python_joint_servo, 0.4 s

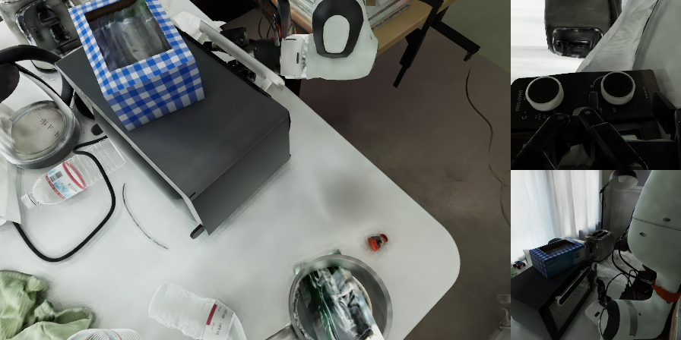R joints 48 34 4 -133 -80 92 75, 433 151 78, 66 -74 -14, -15 5 -99, 56. Camera 685 651 610, -26 -36 -89, -79 62 -2
arm.servo_j([0.834, 0.594, 0.078, -2.318, -1.396, 1.601, 1.306])
arm.gripper.move(0.056)

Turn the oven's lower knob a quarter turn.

arm.servo_j([0.833, 0.592, 0.075, -2.328, -1.406, 1.606, 1.309])
arm.gripper.move(0.057)
